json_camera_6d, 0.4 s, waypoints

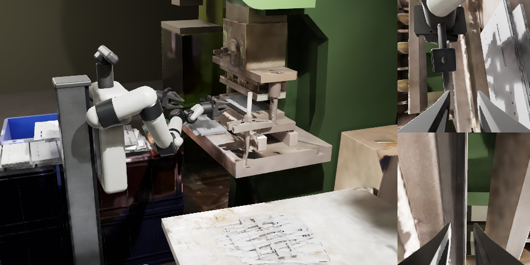R 133 -125 2141, 93 -12 36, 1 -94 -34, 24. L -84 -141 2225, 92 30 -24, -20 91 37, 29. Camera 915, 0 -94 -34
{"right": {"position": [0.133, -0.125, 2.141], "rotation": [-0.376, -0.316, 0.871, 0.005, -0.941, -0.339], "gripper": 0.024}, "left": {"position": [-0.084, -0.141, 2.225], "rotation": [-0.331, 0.296, -0.896, -0.202, 0.906, 0.373], "gripper": 0.029}}

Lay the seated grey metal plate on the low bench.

{"right": {"position": [0.134, -0.128, 2.139], "rotation": [-0.366, -0.324, 0.872, 0.000, -0.937, -0.348], "gripper": 0.024}, "left": {"position": [-0.084, -0.141, 2.225], "rotation": [-0.330, 0.297, -0.896, -0.201, 0.906, 0.373], "gripper": 0.030}}
